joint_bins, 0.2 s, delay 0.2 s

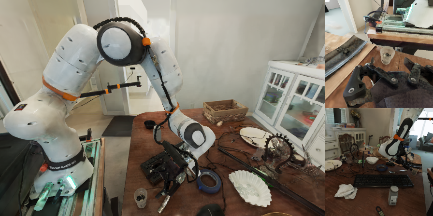R joints -6 40 -7 -116 -17 98 -13, 297 -165 73, -86 -15 -48, -17 98 0, 88. Camera 238 -499 609, 28 85 -45, 95 -32 -1

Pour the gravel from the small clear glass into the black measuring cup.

127 131 128 120 127 138 130 255
